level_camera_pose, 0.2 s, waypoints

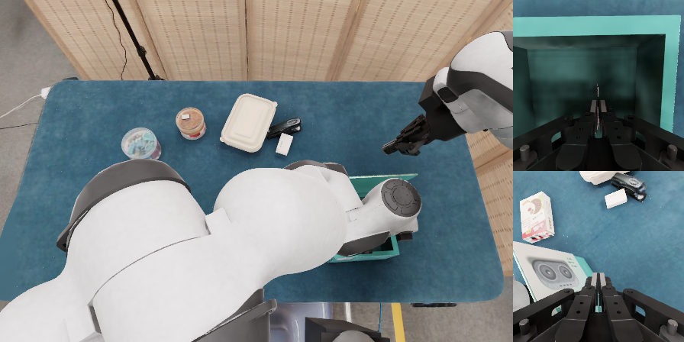R 316 612 305, -47 88 -2, 51 29 81, 1. L 274 802 141, 8 100 -1, 3 -1 -100, 3. Camera 847, 1 93 37, 100 -1 0
R579653326453588498551529581001 L569701285508600499503499400003

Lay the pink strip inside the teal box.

R579653326453588498551529581000 L569703286509600500504500400000
